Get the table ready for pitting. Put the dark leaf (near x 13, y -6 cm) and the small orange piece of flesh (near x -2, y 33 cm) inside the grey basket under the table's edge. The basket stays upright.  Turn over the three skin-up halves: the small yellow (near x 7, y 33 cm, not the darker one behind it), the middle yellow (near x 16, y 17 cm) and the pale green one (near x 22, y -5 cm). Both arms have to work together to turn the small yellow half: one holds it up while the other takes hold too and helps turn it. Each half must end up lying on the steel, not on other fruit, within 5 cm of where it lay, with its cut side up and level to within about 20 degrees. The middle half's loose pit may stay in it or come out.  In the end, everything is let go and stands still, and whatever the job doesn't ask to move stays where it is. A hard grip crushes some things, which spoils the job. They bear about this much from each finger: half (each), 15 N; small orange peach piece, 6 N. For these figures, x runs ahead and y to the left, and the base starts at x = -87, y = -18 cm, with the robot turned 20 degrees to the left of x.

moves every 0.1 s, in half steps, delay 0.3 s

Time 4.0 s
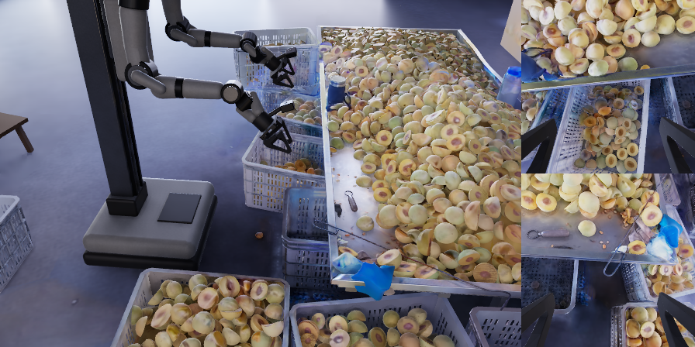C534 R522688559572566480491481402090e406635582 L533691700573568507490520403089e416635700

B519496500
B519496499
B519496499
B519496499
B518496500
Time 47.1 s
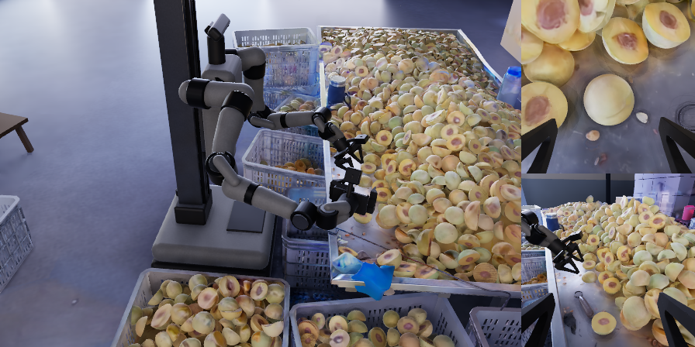C534 R571700527548503588588501452090e468685526 L593751624558574465449500414088e495720677

L497518492503474508500
L495518493503476506500
L497514492503476506500e481508422
L497516492503474508500e479502412
L492516483499478508500
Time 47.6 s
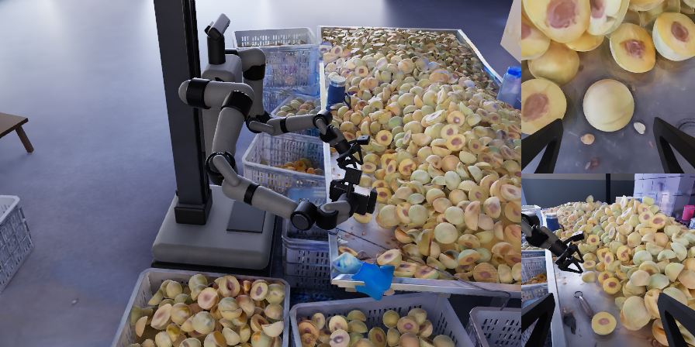C534 R571700527548503588588501452090e468685526 L595752622562575475464499407078e493722666

L494514487501480506500
L499514494503480506500
L501512494500486504500e491488445
L506510497500494502500e493490457
L505514491
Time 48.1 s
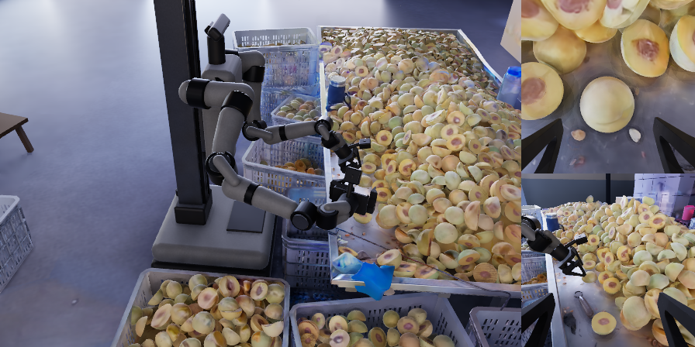C534 R571700527548503588588501452090e468685526 L595755620562578489483499401078e490721650

L506514497
L506512497
L508512497e502492480
L510508497e501492476
L509508493
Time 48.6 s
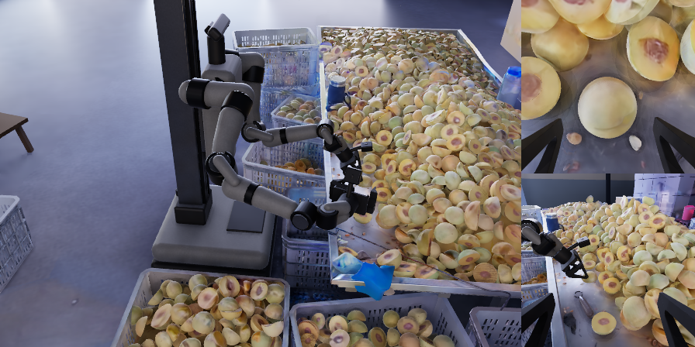C534 R571700527548503588588501452090e468685526 L596758620561579491487499401078e490720644

L505516495
L506514499
L510508497
L512508497
L509508495
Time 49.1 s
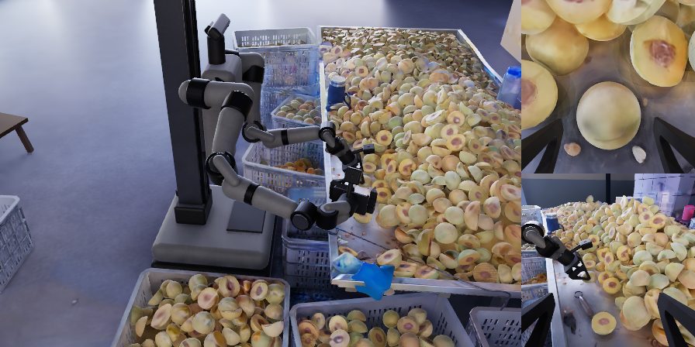C534 R571700527548503588588501452090e468685526 L598760620561579491487499401078e491718641

L506510497
L506508497
L504508498e503494490
L502508496e501496488
L501506494
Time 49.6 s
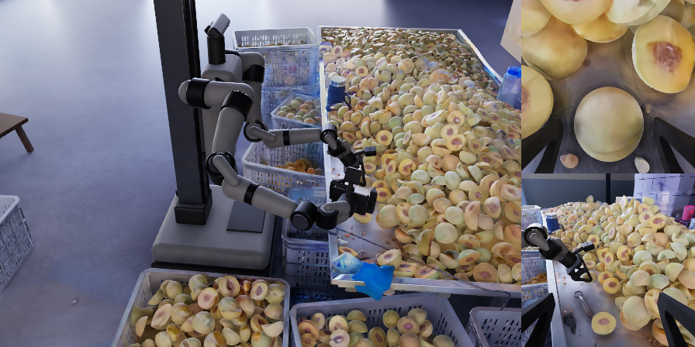C534 R571700527548503588588501452090e468685526 L600762620561579491487499401078e492718641

L498514496
L498514498
L500510496
L500508498
L500508498
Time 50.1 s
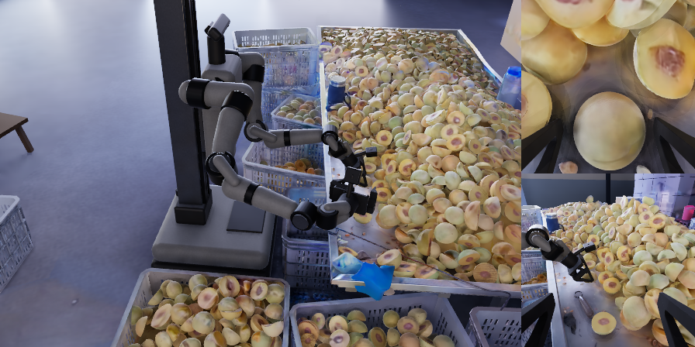C534 R571700527548503588588501452090e468685526 L601763620562578491487500401078e492717639

L500508498
L500510496
L500508498
L500510498
L500500500
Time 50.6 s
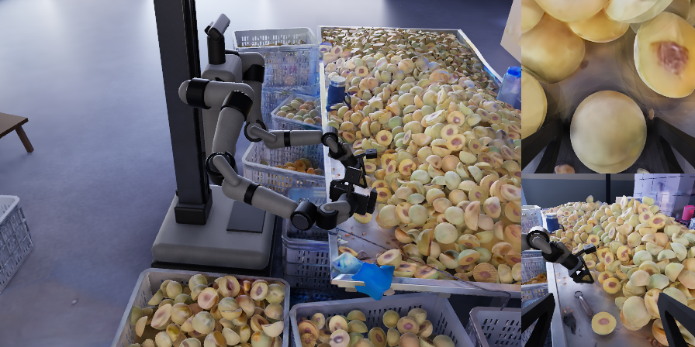C534 R571700527548503588588501452090e468685526 L601764619562578491487499401078e493717639

L500500500500500500500
hold
L498504498
L498502498500500500490
L498500498500500500490
L498500498500500500488
L498502500500500500493
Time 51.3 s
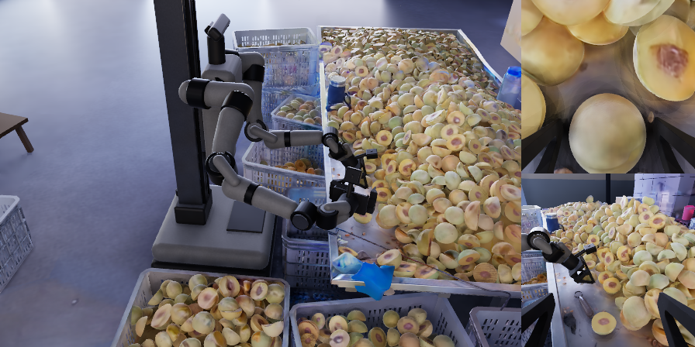C534 R571700527548503588588501452090e468685526 L602764619562578491487499401073e493717639

hold
hold
hold
hold
hold
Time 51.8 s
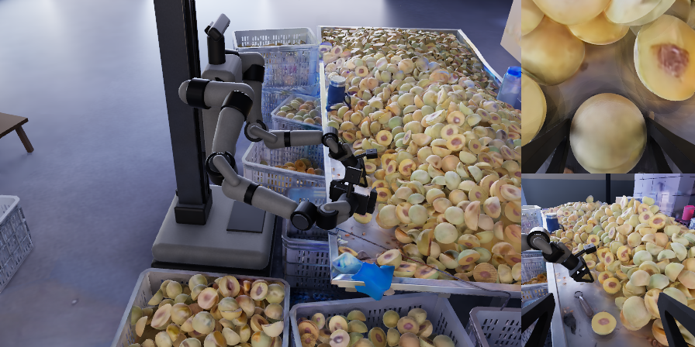C534 R571700527548503588588501452090e468685526 L601764619562578491487499401063e493717639

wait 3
R501502506500500498500 L500498500500500500495
R501502512 L500496500498500500508
R503504526499498494500 L500480500494502501500
R502508534501496494500 L498468500492504501500
R505510540501494494500 L496458497486506500500
R505512544501494494500 L494454497480506500500
R505514546501496492500 L494456499474508499500
R505512544501496492500 L492464499470510500500
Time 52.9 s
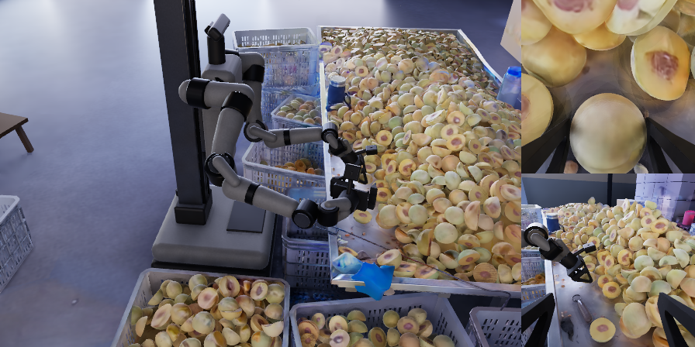C534 R572699532546501589589496454090e467687527 L601759619562577486485494401063e492718640

R505516544501494494500e505506505 L490470503466510502500
R505514546501494494500e507506505 L493472507464510502500
R507506541501496492500 L493472507464510500500
R509496539501496490500 L493470505464510500500
R507506543501494492500 L494468503464510500500
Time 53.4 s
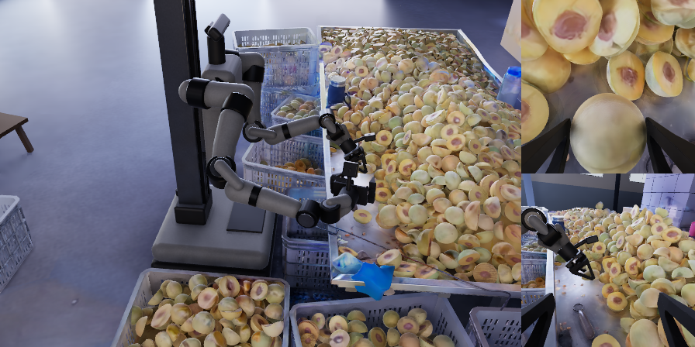C534 R573705544542497591591494458090e468690529 L599748619560569460477467409063e491720644

R507506545499494492500 L494466503464512498500
R508506547501496492500 L494464503464512498500e506506530
R509504545501496490500 L495464505466512500500
R507506545501494490500 L495464505466512500500
R507506543501494492500 L496462502464510498500
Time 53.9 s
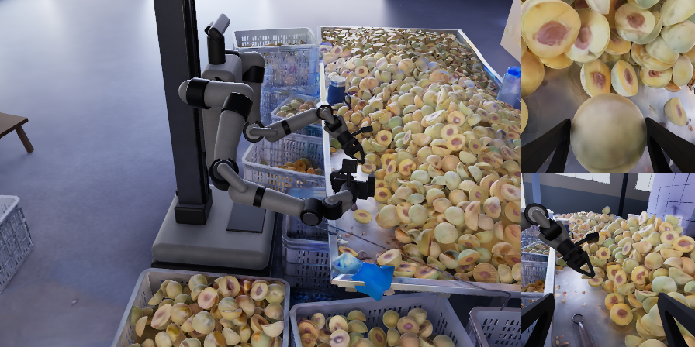C534 R575704553539493592591486461090e470694531 L597741619555551434468439427063e491722649

R509504543501496492500 L494464503462510499500
R509504543501496492500 L492466503462512501500
R507504545501494490500 L492466501464512500500
R507504545499494490500 L494462499464512500500
R507504543499494492500e518508512 L491460493464512500500
